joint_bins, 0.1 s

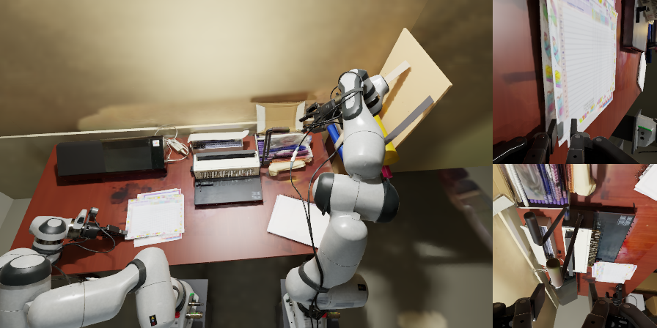R joints -4 22 -16 -81 50 86 58, 650 -274 396, 3 71 -70, -99 -8 -12, 54. L joints -71 -56 132 -110 8 100 48, 280 567 30, 7 -84 -53, 4 -53 85, 20. Camera -115 -10 1234, 55 -1 -83, -1 -100 1

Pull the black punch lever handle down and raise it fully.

128 128 128 128 128 128 128 154 129 134 126 124 132 135 127 56
